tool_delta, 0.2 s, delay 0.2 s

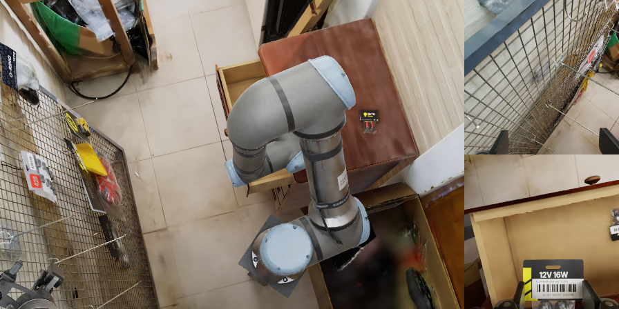R 120 1720 469, 0 100 0, -7 0 100, 58. L -392 1152 12, -39 88 29, 58 -1 82, 87. Camera 1764, 0 97 24, 100 0 0

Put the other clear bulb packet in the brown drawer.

R521496507500500480499
